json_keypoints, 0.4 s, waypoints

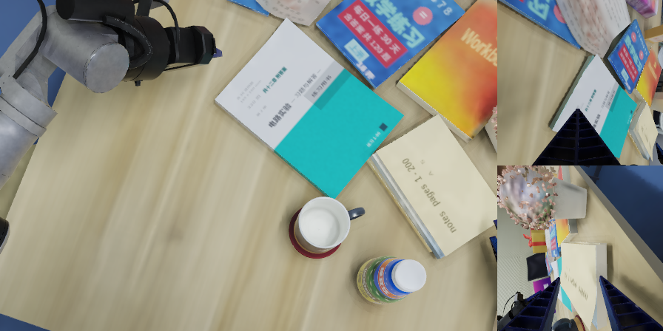R 398 -356 65, 80 45 -40, -28 -31 -91, 55. L 536 145 101, 50 -44 -74, 17 -79 59, 0. Camera 179 -21 1010, 21 7 -98, 30 -95 0
{"right": {"points": [302.0, -410.1, 113.0, 408.3, -344.4, 99.1, 387.5, -367.9, 31.0]}, "left": {"points": [475.7, 198.4, 190.5, 537.7, 137.5, 107.1, 534.2, 153.3, 95.4]}}

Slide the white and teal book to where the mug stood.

{"right": {"points": [296.9, -415.7, 178.9, 402.6, -349.2, 164.1, 382.2, -373.7, 96.6]}}
